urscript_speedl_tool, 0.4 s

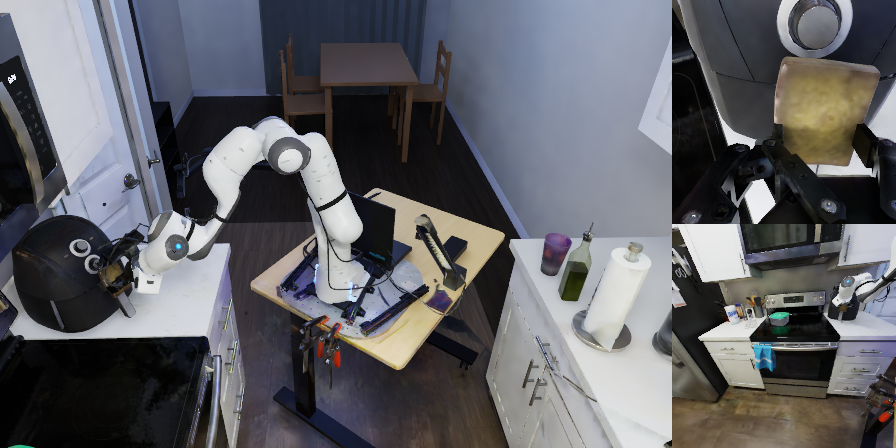R -672 1009 1181, -73 61 31, 39 0 92, 60. Camera 1160, 0 56 83, 100 0 0

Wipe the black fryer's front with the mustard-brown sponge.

speedl(in_tool([-0.080, 0.001, 0.030, -0.02, 0.10, 0.00]), a=5)
rq_move(196)
